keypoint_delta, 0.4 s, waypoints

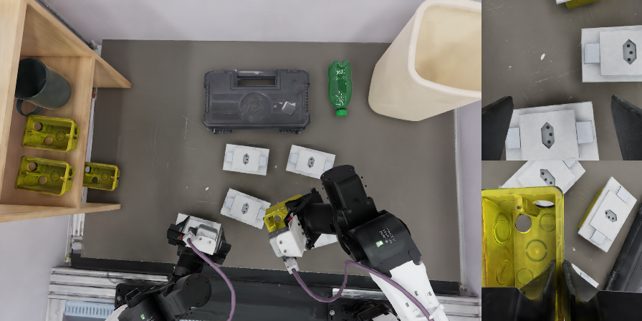R 70 656 -32, -69 72 -3, -40 -35 84, 7. L -135 717 -82, 22 54 82, 94 13 -33, 88. Camera 861, -6 99 11, 100 6 0

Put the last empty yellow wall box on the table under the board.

R501502498498498502503503491 L521497496560468449593454520
